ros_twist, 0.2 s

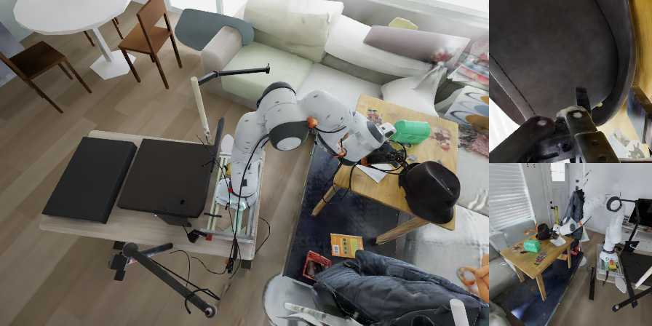R 671 134 602, 82 -23 -52, -44 32 -84, 31. Camera 68 -441 1499, -7 47 -88, 99 15 0

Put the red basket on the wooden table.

twist: {linear: {x: -0.094, y: -0.066, z: 0.088}, angular: {x: 0.22, y: 0.02, z: -0.27}}
gripper: {position: 0.037}
